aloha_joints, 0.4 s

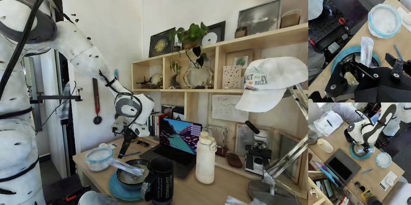R joints 4 -3 -9 -144 23 121 17, 377 38 150, -26 38 -89, 66 74 12, 88. Camera 95 -559 500, 65 75 -12, 75 -66 -1
[0.062, -0.047, -0.164, -2.517, 0.408, 2.115, 0.296, 0.99]

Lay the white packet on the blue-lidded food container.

[0.103, 0.023, -0.154, -2.575, 0.484, 2.232, 0.261, 1.00]
